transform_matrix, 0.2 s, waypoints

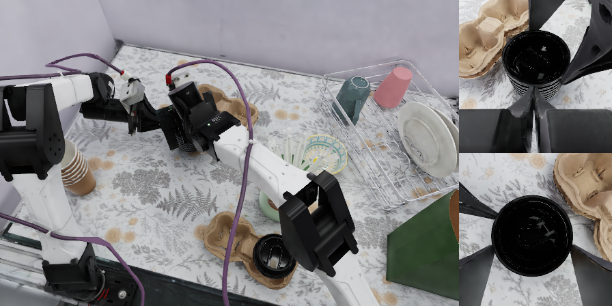R 409 193 88, 59 49 -64, 64 -77 1, 89. L 409 259 90, 26 -94 -22, -96 -26 -3, 0. Camera -31 -23 750, 51 13 -85, 24 -97 0
right matrix: 0.482 0.644 0.594 0.409 0.420 -0.765 0.488 0.193 0.769 0.015 -0.640 0.088; gripper: 0.089
left matrix: 0.028 -0.965 0.262 0.409 -0.220 -0.262 -0.940 0.259 0.975 -0.032 -0.220 0.090; gripper: 0.000

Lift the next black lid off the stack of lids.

right matrix: 0.477 0.654 0.588 0.408 0.420 -0.757 0.501 0.200 0.772 0.009 -0.636 0.091; gripper: 0.086
left matrix: 0.046 -0.964 0.262 0.407 -0.214 -0.265 -0.940 0.258 0.976 -0.013 -0.219 0.087
